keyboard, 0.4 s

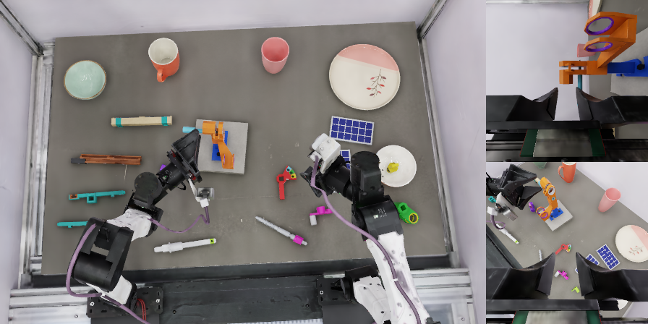R 156 1193 307, -64 50 59, 68 0 74, 43. L -121 1267 403, 75 -1 66, 1 100 0, 39. Camera 1441, 0 97 26, 100 0 0

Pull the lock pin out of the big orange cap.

L> a7 s6 i1 e2 x1
